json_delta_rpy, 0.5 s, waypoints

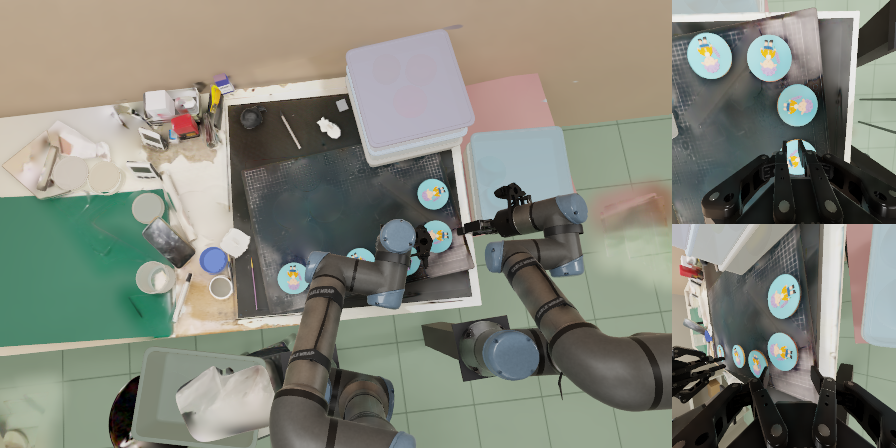R 331 -250 78, 4 62 -79, -6 -78 -62, 67. L 308 -10 97, 0 0 -100, -100 7 0, 21. Camera 177 140 1418, 17 -2 -98, -16 -99 -1

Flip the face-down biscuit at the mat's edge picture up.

{"right": {"position": {"x": 0.0, "y": -7.4, "z": 24.2}, "rotation": {"roll": -0.2, "pitch": -0.2, "yaw": -0.3}, "grip": 1.00}, "left": {"position": {"x": 0.3, "y": -0.1, "z": 0.3}}}
